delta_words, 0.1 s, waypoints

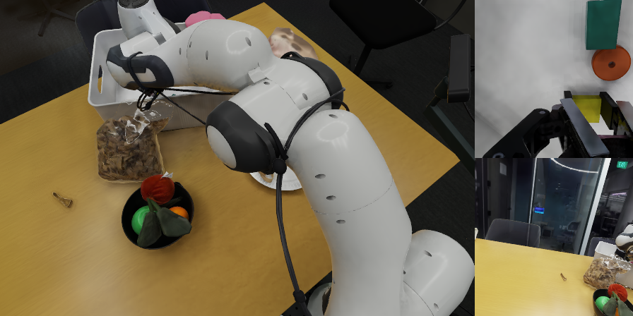R -259 742 670, -10 99 14, -52 6 -85, 30. Camera 763, 0 87 49, 100 0 0

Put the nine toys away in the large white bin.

R right 2 up 3 near 3 tipaway 0 close 30
